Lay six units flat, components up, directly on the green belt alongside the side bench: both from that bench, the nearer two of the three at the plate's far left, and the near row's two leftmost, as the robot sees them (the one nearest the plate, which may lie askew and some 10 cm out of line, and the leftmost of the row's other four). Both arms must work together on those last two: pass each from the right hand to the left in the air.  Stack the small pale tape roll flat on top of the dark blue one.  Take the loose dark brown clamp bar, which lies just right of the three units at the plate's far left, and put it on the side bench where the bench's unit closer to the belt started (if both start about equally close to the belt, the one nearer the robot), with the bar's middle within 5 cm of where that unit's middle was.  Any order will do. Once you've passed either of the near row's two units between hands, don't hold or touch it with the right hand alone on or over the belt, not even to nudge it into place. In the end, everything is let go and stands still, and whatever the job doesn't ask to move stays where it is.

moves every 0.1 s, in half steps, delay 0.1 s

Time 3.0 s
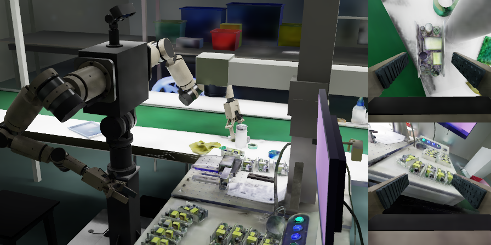C520 R455691574587537467477471407076e328651627 L568710765521596484439500421076e516660824

L500504500
L500504500
L500506500
L500506500
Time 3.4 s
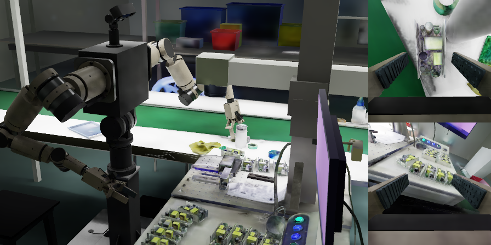C520 R455691574587537467477471407076e328651627 L568711765521596484439500421076e515661824

L500504500
hold
hold
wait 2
L500500500502502499460
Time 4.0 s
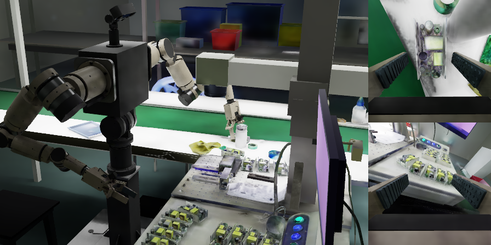C520 R455691574587537467477471407076e328651627 L568712765521596484439500421076e515661824

L500500500502502499460
L500500500500500500460
L500500500500500500460
L500500500500500500460
